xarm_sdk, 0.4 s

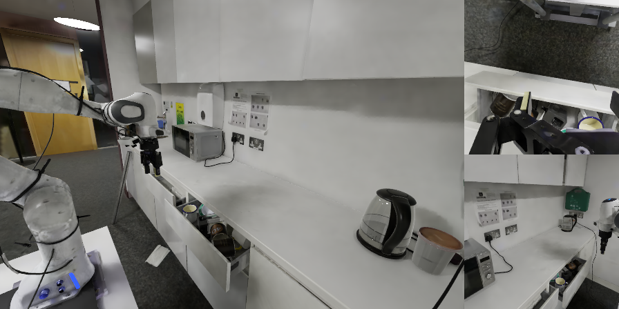R 328 -6 218, -6 -18 -98, -13 98 -17, 88. Camera 74 -788 571, 64 70 -31, 74 -67 4
arm.set_servo_cartesian([328.3, -6.3, 218.1, -170.1, -4.9, -173.1])
arm.set_gripper_position(850)

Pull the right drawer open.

arm.set_servo_cartesian([368.1, -55.3, 188.9, -171.9, -4.3, -173.9])
